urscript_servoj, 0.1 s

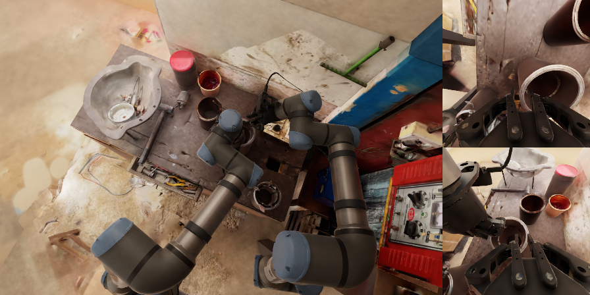R joints 74 -73 91 -108 -52 -86, 657 -192 256, 18 58 -79, 94 -34 -3, 24. L joints 44 -60 75 -108 -97 -117, 565 -132 192, -4 -13 -99, 94 -34 1, 33. Camera 291 -17 1248, 26 -4 -97, -15 -99 0
servoj([1.2901, -1.2802, 1.5850, -1.8891, -0.9123, -1.5055]) # right
rq_move(186) # right
servoj([0.7738, -1.0525, 1.3103, -1.8910, -1.6909, -2.0358]) # left
rq_move(159) # left

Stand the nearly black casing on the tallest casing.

servoj([1.2953, -1.2739, 1.5803, -1.8966, -0.9123, -1.4990]) # right
rq_move(185) # right
servoj([0.7780, -1.0631, 1.2834, -1.8543, -1.6911, -2.0318]) # left
rq_move(158) # left
